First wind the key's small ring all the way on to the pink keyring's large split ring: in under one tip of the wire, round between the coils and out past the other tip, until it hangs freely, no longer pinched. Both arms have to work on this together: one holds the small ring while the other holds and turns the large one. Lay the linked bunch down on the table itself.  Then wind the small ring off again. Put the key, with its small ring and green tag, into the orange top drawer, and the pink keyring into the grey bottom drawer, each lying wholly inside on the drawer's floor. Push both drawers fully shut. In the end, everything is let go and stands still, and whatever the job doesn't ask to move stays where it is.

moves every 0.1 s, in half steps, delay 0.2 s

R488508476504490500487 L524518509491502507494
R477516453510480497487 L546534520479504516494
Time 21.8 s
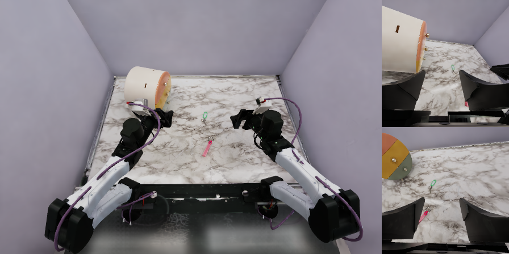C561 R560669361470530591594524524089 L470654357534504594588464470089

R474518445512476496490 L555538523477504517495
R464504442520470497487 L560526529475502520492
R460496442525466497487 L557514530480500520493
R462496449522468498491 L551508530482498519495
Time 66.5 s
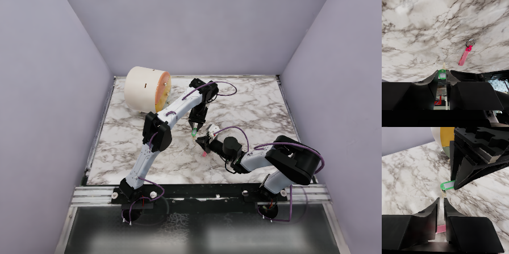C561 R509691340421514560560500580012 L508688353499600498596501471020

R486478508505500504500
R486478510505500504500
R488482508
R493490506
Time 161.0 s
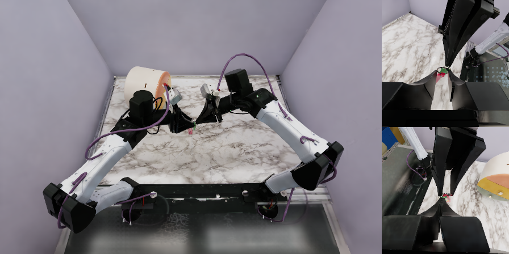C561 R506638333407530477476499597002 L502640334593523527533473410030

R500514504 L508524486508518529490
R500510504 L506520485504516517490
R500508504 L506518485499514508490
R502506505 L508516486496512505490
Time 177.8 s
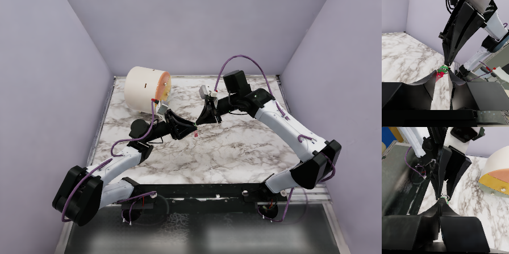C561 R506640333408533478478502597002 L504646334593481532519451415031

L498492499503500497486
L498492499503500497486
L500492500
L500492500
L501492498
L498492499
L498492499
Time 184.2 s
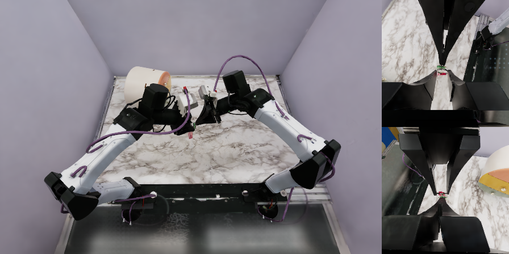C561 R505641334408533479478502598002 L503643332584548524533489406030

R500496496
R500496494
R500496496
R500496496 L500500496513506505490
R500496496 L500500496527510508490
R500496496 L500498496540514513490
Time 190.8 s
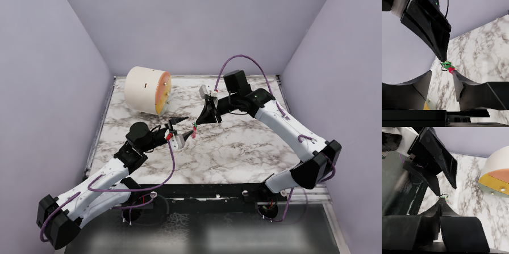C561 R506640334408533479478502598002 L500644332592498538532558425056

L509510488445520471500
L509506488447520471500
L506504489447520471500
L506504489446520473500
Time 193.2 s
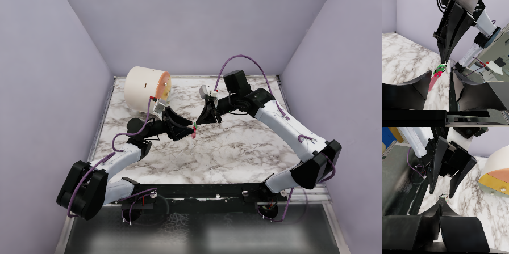C561 R506640333408533479478502598002 L501645332595478521508453412056

L501504503
L501504503
hold
hold
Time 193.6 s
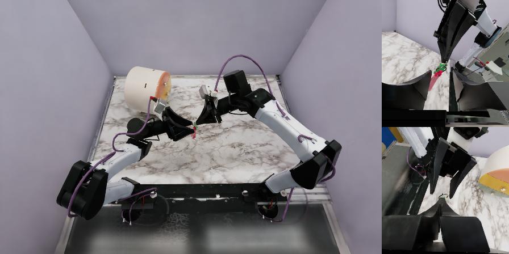C561 R506640333408533479478502598002 L501645332595479521509452413056

hold
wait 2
L501498503500488500500
L505496504501476498500
L505494504503466499500
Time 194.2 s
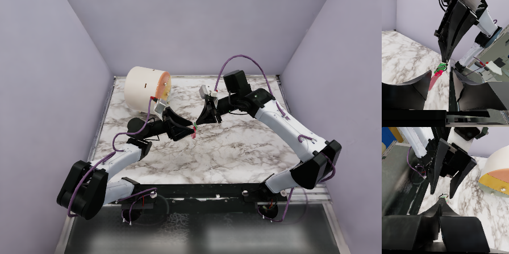C561 R506640333408533479478502598002 L501646333595479522509451413056

L505486504505460498500
L504486512506466500500
L503492520504474501500
L500500522501482503490
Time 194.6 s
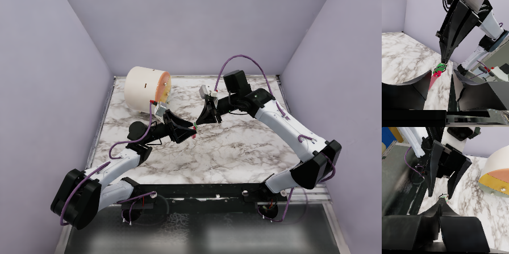C561 R506640333408533479478502598002 L503645331592479532518451415056

L501496515502490501490
L502490507504494500483
L503488503507496498490
L504486501507498498493
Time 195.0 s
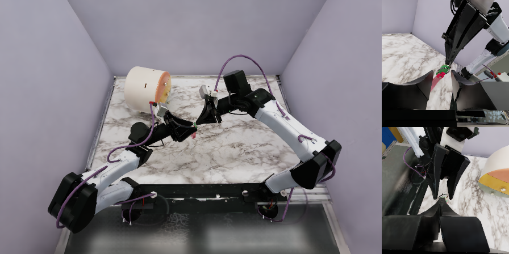C561 R506640333408533479478502598002 L503646334590481540526450418045

L504486501507498498500
L502486501507498498500
L502486501507500498500
L500486500505500498493
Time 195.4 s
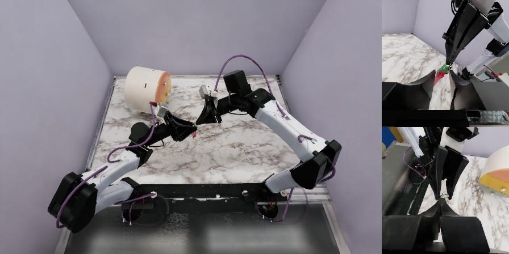C561 R506640333408533479478502598002 L503647334589481541527450418037

L500486500505500498493
L500486500503500497495
L500488500
L500488500
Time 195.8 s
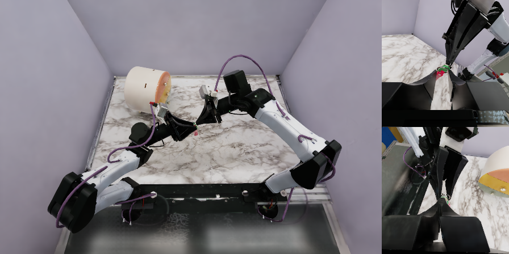C561 R506640333408533479478502598002 L503646334589481541528451417031

L500488500
L500492500503500499485
L500494500503500499485
L500494500501500498486
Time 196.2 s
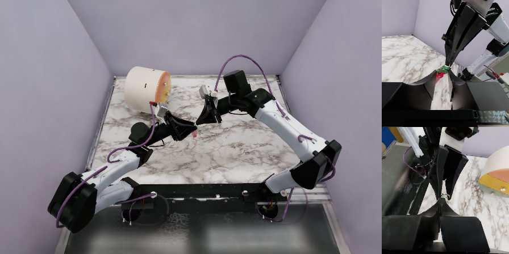C561 R506640333408533479478502598002 L503646334589480541527452417030

L500494500501500498486
L500494500501500498486
L500494500
L500494500
L500494500
L500494500
L500494500
L500494500
L500494500
L500494500
L500494500
L500496500
L500496500
L500496500
L500496500
L500496500500504506490
L499496497499506515490
L499496497498510523490
R496504499 L496500494498512529490
R494508498 L495502490499512532490
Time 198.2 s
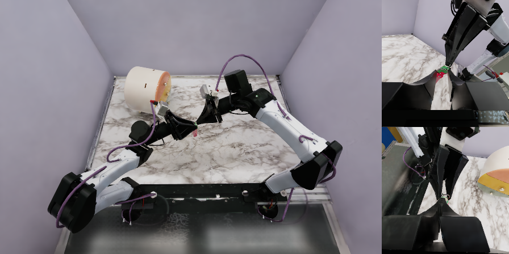C561 R506640334408533480479501598002 L504645335590483540527451417030

R495510496 L494504487498514533490
R496510494 L494506487500514534490
R496512494494498498499 L495506485501514532490
R496512494494498498499 L493506485501516532490
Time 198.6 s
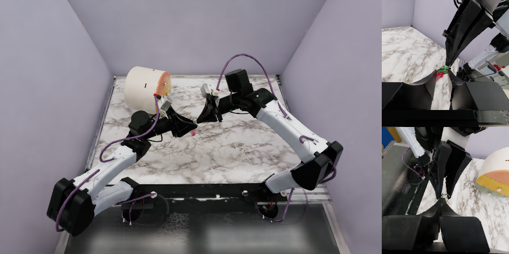C561 R506639334407532480479499598002 L504644335593496536530453417030

R498512495495498496499 L493506485501516532490
R498514495495498496499 L493508485502518533490
R499514497495500496499 L495508485501520532490
R501514498496500494499 L495510485506520530490
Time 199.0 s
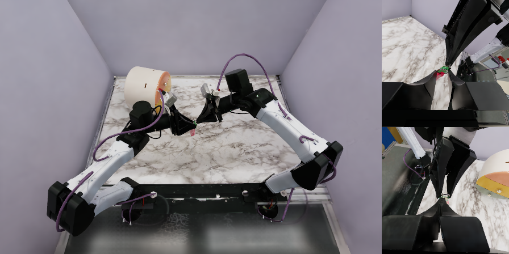C561 R506638334407531479478499597002 L503643335594510532533456417030

R500514500496500494499 L495510485508520529490
R500514500495500496499 L495508485512522526490
R502512501495502496499 L497508486514522525490
R504508500 L499502487519522529490
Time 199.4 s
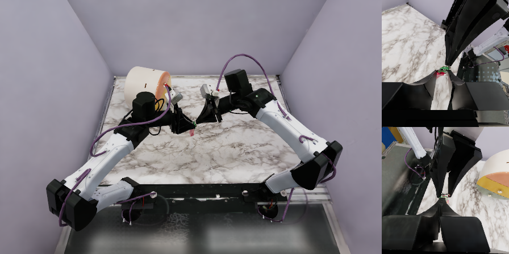C561 R506639334407531478477499597002 L503644334593524527534461414030

R504504500 L499500485524522533490
L499508480524522539490
R500496504 L499512480523522541490
R500494506 L496512481518518531490
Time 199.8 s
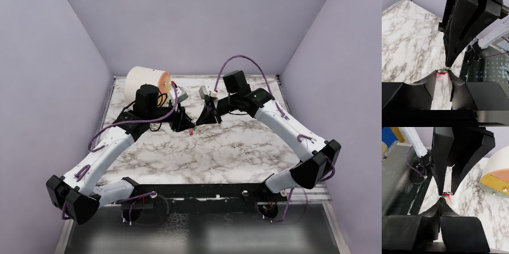C561 R506641333408533477477503597002 L502642335591535524534473410030

R500494506 L496512481513516518490
R500496506 L496512481507514509490
R500496506 L496512483502512505490
R500494506 L496512481500512504490
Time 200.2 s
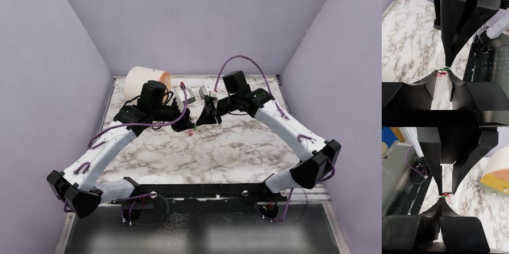C561 R506641333408533477477503597002 L503642335586545523533485407030

R502492505 L498510482499510502490
R502492505 L498510482497510501490
R503492503 L498510482495508502490
R503494503 L498510482493506502490
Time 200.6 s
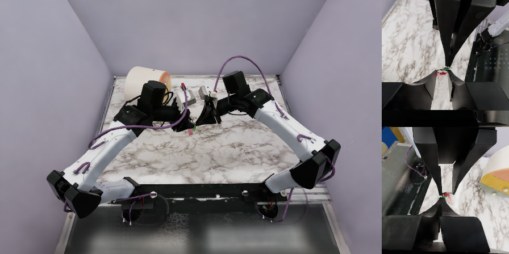C561 R505641333408533477477503597002 L502643335586546523531489406030

R502494505 L498510482491506501490
R500494504 L497510484491504501490
R501494503 L499508487491502501490
R500494504 L499506491494500500490
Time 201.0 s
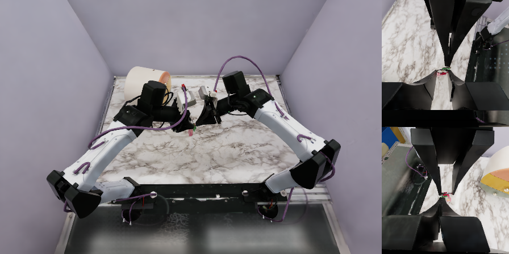C561 R505641333408532477477504597002 L502643334586546521529489405030

R500494504 L498504495
R501496503 L498504499
R501496503 L497504501
R501496503 L497504501
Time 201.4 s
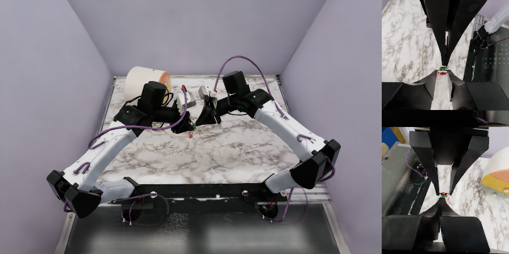C561 R505641333408532477477503597002 L502643332587546518527487405030

R502496501 L497504503
R503496499 L497504503
L497504503
L497504503
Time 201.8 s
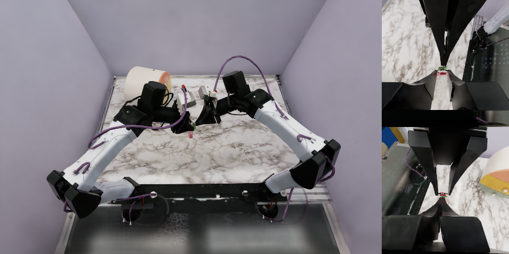C561 R505641333408532477477503597002 L502643332587546518527486405030

L499504504
L500504506
L500502506
L500502504514504508490
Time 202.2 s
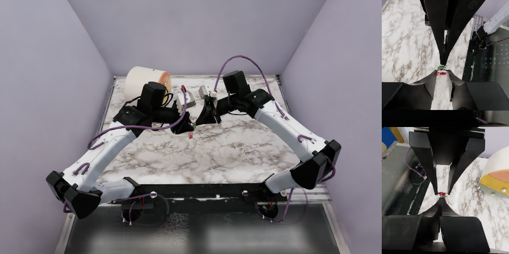C561 R505641333408532478477502597002 L502643332587546518528486405030

L501502503527508513490
L501502503540512517490
L500500500546516520490
L497500503550516521490
L496504505549516523490
L495504507552516522490
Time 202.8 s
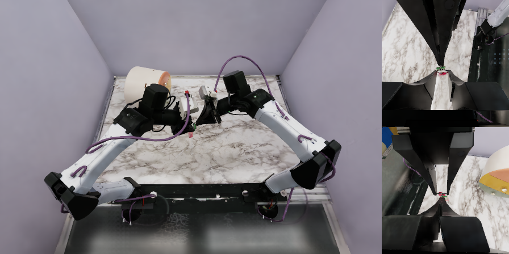C561 R506641333408533478478502597002 L503643331586548520522502402030

L493506506552518520490
L493506508553518518490
L496504509554518516490
L498500512554518514490
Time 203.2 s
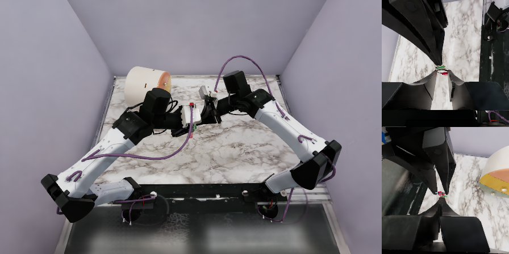C561 R506641333408533478478502597002 L503643330584549523512524404030

L499498513554518514490
L499498513554518514490
L499496513554518514490
L499496513551514507490
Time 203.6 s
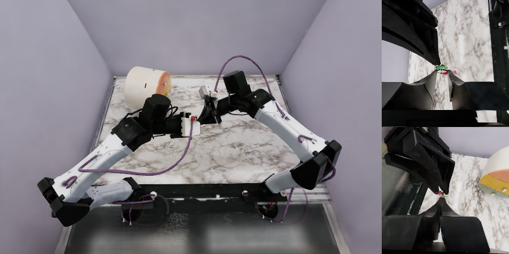C561 R506641333408532478477502597002 L502644329584548526501546411030

L499498513545512500490
L502498511543508493490
L502498511540508492490
L504498512534504479490
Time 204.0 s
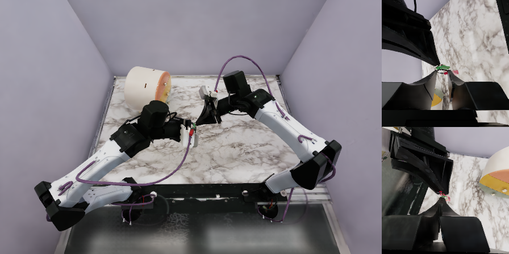C561 R506640333408532478477502597002 L502644329585544529493564423030

L504500512525500467490
L507500511521500457490
R499500504 L509500510515500450490
R499500504 L509498510507498464490
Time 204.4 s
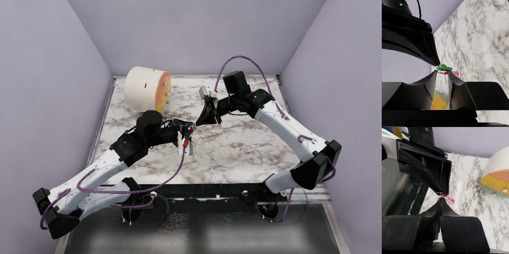C561 R506641332408532477477503597002 L502645329590528532500576435030

R499500504 L507496509502498477490
R499498504 L505494508497498490490
R499498504 L505494508498498495490
R499498504 L505494508
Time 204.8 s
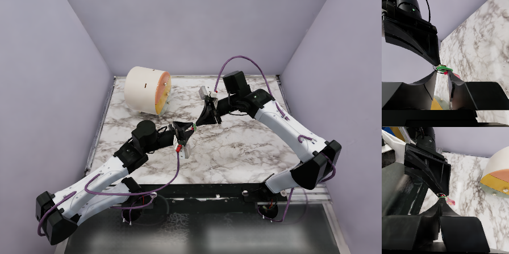C561 R506641332408533477477503597002 L503646329594511534513578439030

R499498504 L505494508
R499498504 L505496508
L503496508
L502496505
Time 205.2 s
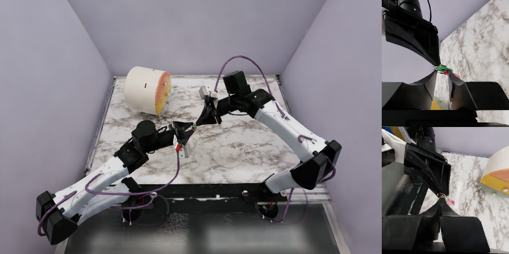C561 R506641333408533478477503597002 L503646330594510534514577438030

L501496503
L501496503
hold
hold
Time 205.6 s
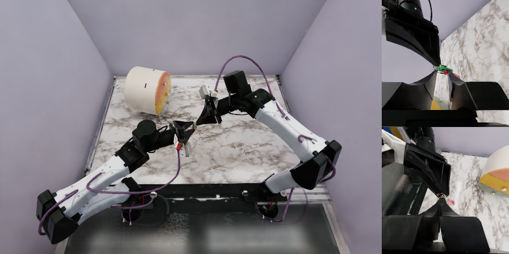C561 R506641333408533478478502598002 L504646330593510534514577438030

hold
hold
hold
L501498498500502500514
hold
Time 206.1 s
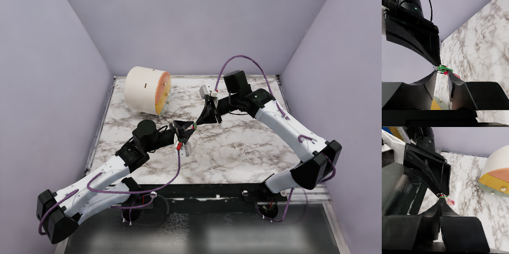C561 R506641333408533479478502598002 L504646331593510534515577439030

hold
R499504497 L498496499500500500489
R500504496 L498496499500500500488
R501504496 L498498499500500500491
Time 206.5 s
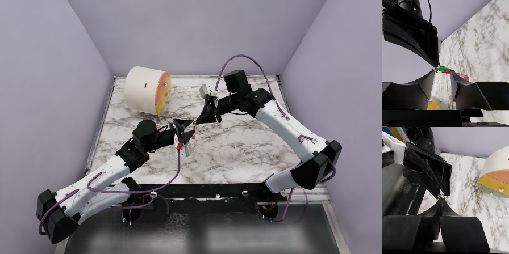C561 R506640334408532479478501598002 L504646331594509534514577438041

R501504498 L500504496
R501504498 L501504496
R501504498 L500506496
R501504498 L499504497499500502509
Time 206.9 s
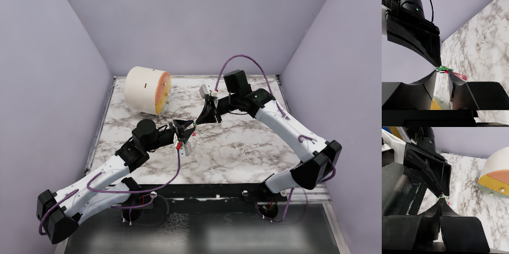C561 R506640334408532479478501598002 L504645331593509534515578439031

R501504498 L496504499499500502509
R501504498 L491504496494500498515
R501504498 L486504497489500494509
R501504498 L484502496476500489514
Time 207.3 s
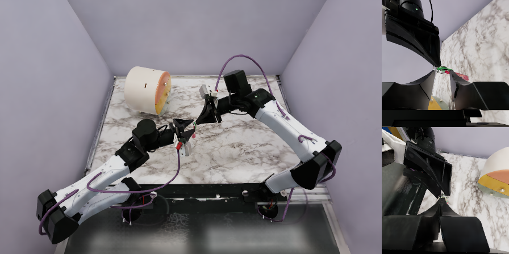C561 R506640334408532479478501598002 L504645331594509534515578439041

R501504498 L482508497464500487509
R501504498 L489514500456502481506
R501504498 L494514498451502477500
R501504498 L499512497450504475500
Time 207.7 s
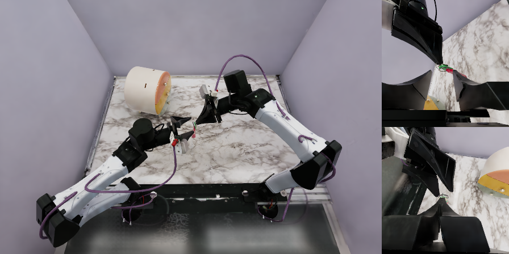C561 R506640334408532479478501598002 L502644331594507533519571432056

R501504498 L503512499449504472500
R501504498 L504518501449504472500
R501504498 L504522501446506473500
R501504498 L504522501446506473500
